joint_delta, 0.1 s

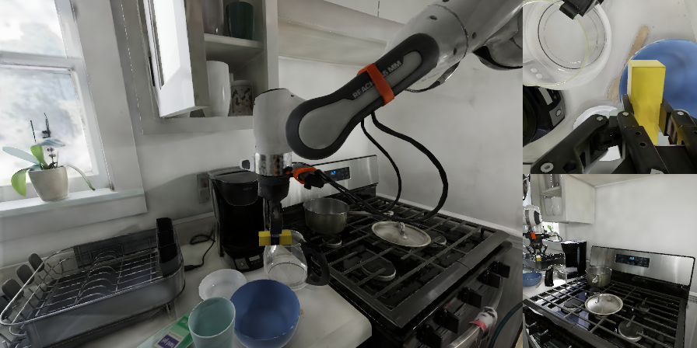R joints 21 16 22 -110 -10 126 -12, 458 411 204, 3 -1 -100, -88 48 -3, 27. Camera 53 673 481, 85 -48 -23, -50 -86 -4

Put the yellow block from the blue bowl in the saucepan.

R439465473462545499450473
